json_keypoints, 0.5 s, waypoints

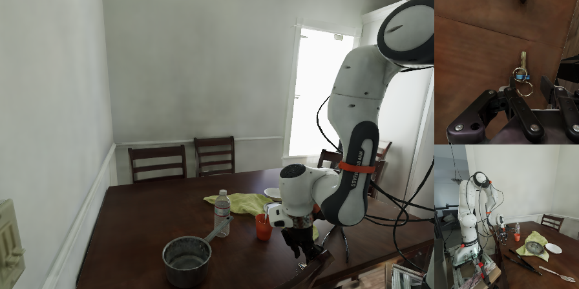R 318 -98 42, -9 -29 -95, -96 27 1, 37. Camera 167 573 556, 61 -77 -21, -78 -63 3
{"arm": {"points": [328.9, -63.6, 156.8, 345.1, -106.1, 42.1, 290.3, -90.4, 42.8]}}

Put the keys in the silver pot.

{"arm": {"points": [327.4, -72.6, 130.3, 344.9, -115.3, 15.9, 289.8, -99.5, 15.9]}}
